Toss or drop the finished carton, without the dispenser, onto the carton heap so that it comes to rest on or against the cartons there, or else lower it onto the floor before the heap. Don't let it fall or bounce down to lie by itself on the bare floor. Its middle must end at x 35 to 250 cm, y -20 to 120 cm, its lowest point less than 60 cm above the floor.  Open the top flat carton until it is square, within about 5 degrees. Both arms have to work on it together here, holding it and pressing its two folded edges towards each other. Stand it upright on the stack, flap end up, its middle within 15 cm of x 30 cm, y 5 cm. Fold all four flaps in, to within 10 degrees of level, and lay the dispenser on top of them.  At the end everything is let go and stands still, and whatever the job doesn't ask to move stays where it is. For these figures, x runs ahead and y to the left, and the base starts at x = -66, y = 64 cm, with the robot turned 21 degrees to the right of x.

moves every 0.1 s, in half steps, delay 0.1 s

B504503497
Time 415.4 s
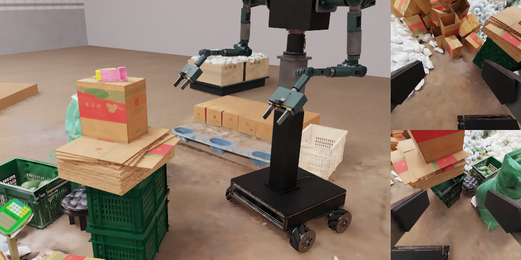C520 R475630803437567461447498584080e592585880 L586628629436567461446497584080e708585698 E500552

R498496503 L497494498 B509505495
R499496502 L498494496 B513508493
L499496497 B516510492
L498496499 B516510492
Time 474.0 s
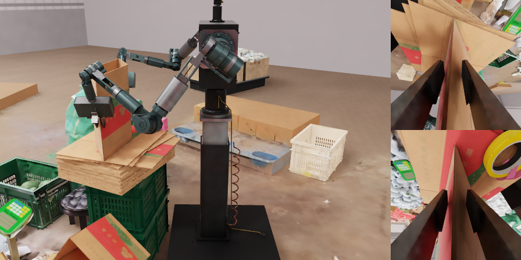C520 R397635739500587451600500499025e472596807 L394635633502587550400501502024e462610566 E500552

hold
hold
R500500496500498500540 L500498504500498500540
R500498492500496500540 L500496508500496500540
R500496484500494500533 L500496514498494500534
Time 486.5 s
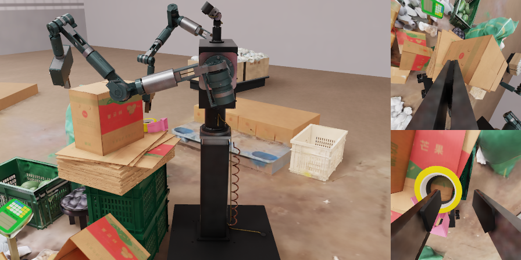C520 R432654749488599500509501600044e469532812 L366588623490585551502449586000e436580574 E500552

R494558502500476500500
R498556502502482498500
R500550502502490498500
R500546502
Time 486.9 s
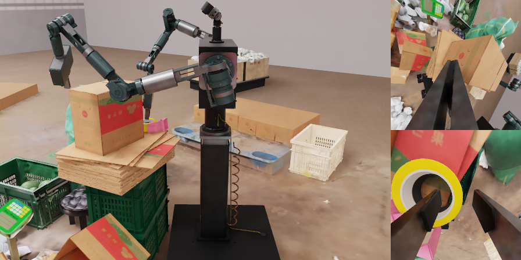C520 R431665750488599499495500600044e464537811 L366588623490585551502449586000e436580574 E500552

R502540502e486534502
R502522500500500500460e494522506
R502506498498500500460
R500500500500500500478
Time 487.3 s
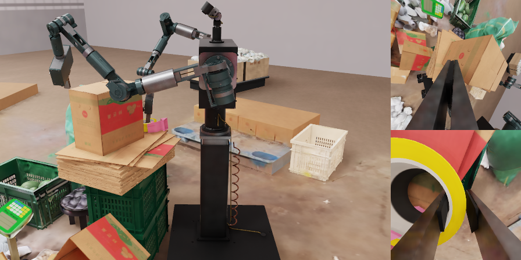C520 R432672750489599499493500600020e462543810 L366588623490585551502449586000e436580574 E500552

R500500500500500500482
R500500500500500500482
R500500500500500500482
R500476500
R500452500
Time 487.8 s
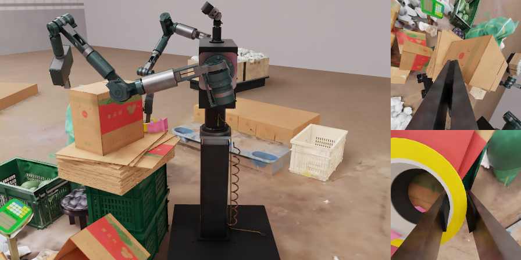C520 R431671750489599500493500600018e462542811 L366588623490585551502449586000e436580574 E500552

R496466500
R498492500
hold
hold
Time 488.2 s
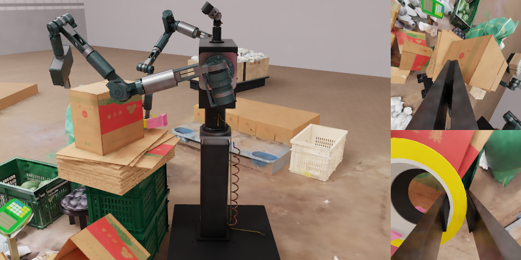C520 R431666751488599500493500600018e465539812 L366588623490585551502449586000e436580574 E500552

hold
R498474500
R496446502
R492408504
R490378506
R486370506e557470535
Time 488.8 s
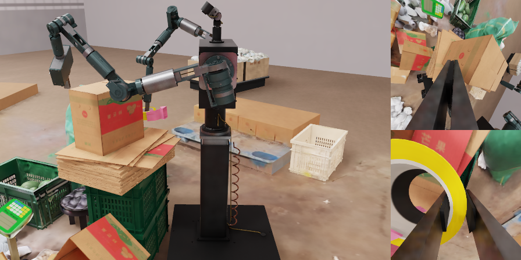C520 R431651751489599500493499600018e471533815 L366588623490585551502449586000e436580573 E500552

R486370506e553480533
R488370504
R488370504
R486370504
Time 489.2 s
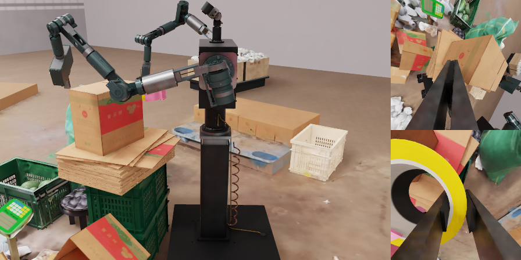C520 R429623752490599500493500600018e481527821 L366588623490585551502449586000e436580573 E500552

R486370504e524488507
R484380498e508494500
R482390490
R465416471
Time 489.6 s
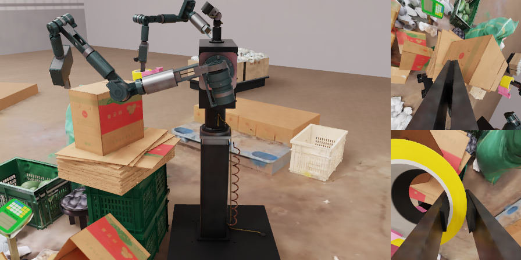C520 R427596753489599499493500600018e485523820 L366588623490585551502449586000e436580574 E500552

R453438451
R440468425
R430490410e418504418
R425502400e412516406
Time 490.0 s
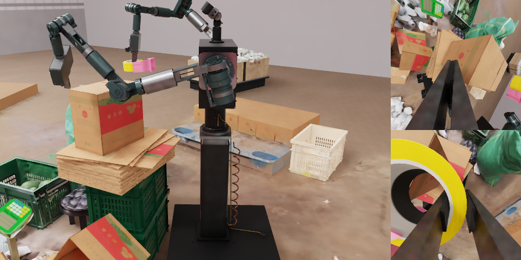C520 R415585742488599499494500600018e477518808 L366588623490585551502449586000e436580574 E500552

R423508396
R421510396
R421508396
R429510402
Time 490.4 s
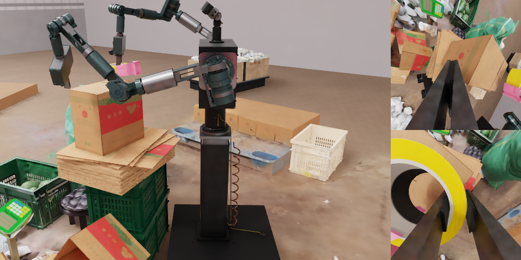C520 R398586720489599499494501600018e461522786 L366588623490585551502449586000e436580574 E500552

R434514408e451542385
R454522429e464542415
R471524453
R487532478
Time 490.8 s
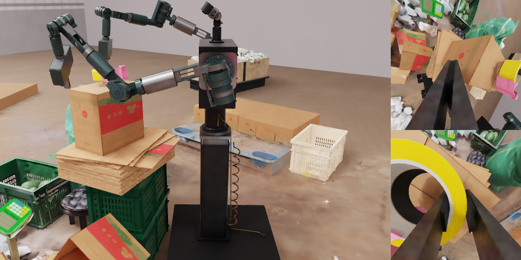C520 R385589703488599499493500600018e451528766 L366588623490585551502449586000e436580574 E500552

R498536494
R500520500
R500504500
hold
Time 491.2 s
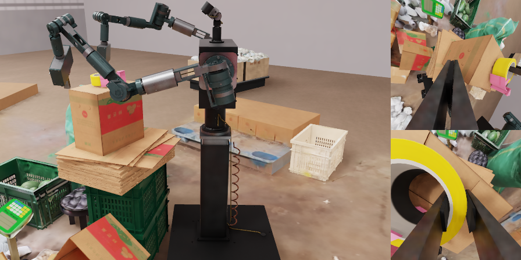C520 R384594701489599499493500600018e450531764 L366588623490585551502449586000e436580573 E500552

hold
hold
R500500500500500500528
R500500500500500500528
R500500500500500500516
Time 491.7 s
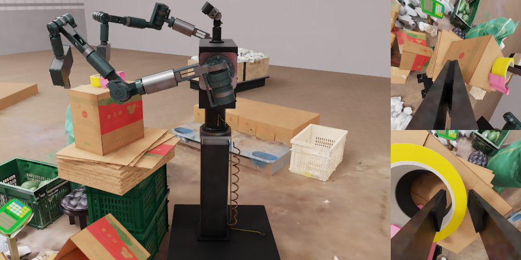C520 R384594701488599499493500600037e450531764 L366588623490585551502449586000e436580573 E500552

hold
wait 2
R502466500
R500430500
R504426512
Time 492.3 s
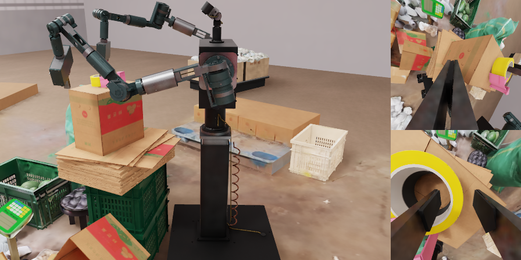C520 R384589702489599499493500600045e451529764 L366588623490585551502449586000e436580573 E500552

R510436522
R519454552
R530470573
R534476585
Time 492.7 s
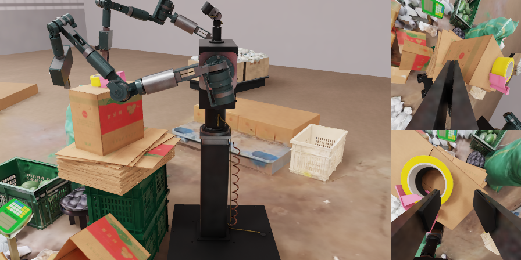C520 R388577709489599499492501600045e454524768 L366588623490585551502449586000e436580573 E500552

R534478589e522500594
R527484569e515508572
R519486546
R508494522
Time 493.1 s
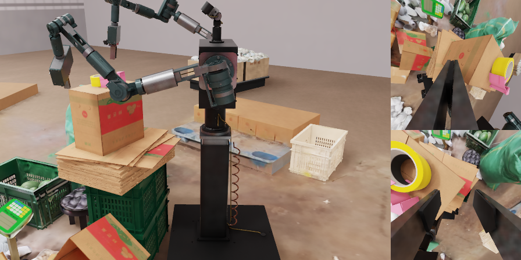C520 R394573725489599499493500600045e459523785 L366588623490585551502449586000e436580573 E500552

R500498506
hold
hold
hold
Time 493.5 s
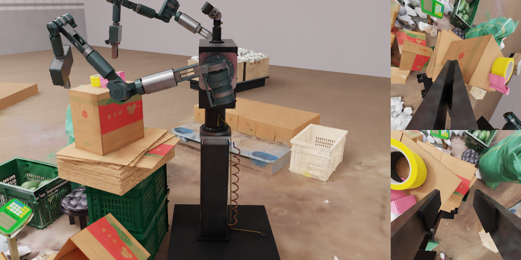C520 R395573727489599499494500600045e460523787 L366588623490585551502449586000e436580574 E500552

hold
hold
hold
hold
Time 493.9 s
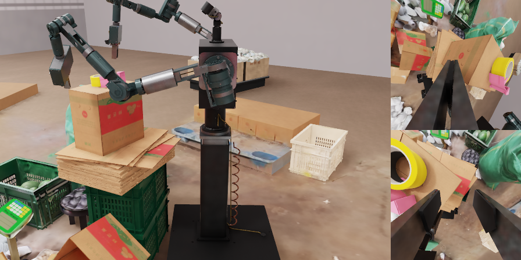C520 R395573727489599499494500600045e460523787 L366588623490585551502449586000e436580574 E500552

hold
hold
hold
hold
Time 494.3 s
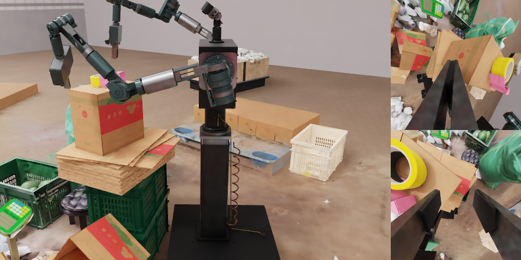C520 R395573727489599499494500600045e460523787 L366588623490585551502449586000e436580574 E500552

hold
hold
hold
hold
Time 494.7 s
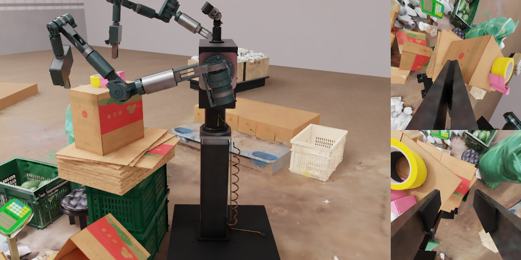C520 R395573727489599499494500600045e460523787 L366588623490585551502449586000e436580574 E500552

done
